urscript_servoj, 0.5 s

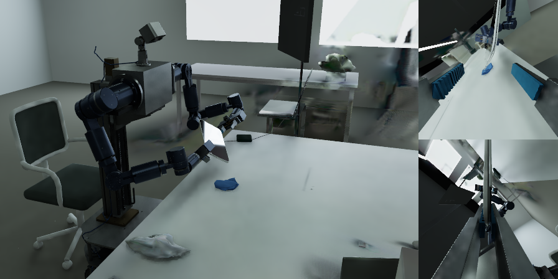R joints 117 -83 53 83 103 -55 -121, 338 -24 172, -1 100 -1, -71 -1 -70, 6. L joints -94 -80 78 -104 -95 98 106, 348 253 168, 5 -99 -12, -83 2 -56, 72. Camera 953 -1675 852, -32 88 -34, 94 34 0
servoj([2.0465, -1.4432, 0.9253, 1.4516, 1.8033, -0.9639, -2.1125]) # right
rq_move(237) # right
servoj([-1.6429, -1.4015, 1.3692, -1.8078, -1.6608, 1.7124, 1.8505]) # left
rq_move(56) # left

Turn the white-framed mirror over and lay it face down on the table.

servoj([2.0555, -1.4417, 0.9270, 1.4529, 1.8020, -0.9633, -2.1096]) # right
rq_move(255) # right
servoj([-1.6403, -1.5376, 1.4270, -1.7891, -1.6318, 1.6990, 2.0552]) # left
rq_move(58) # left
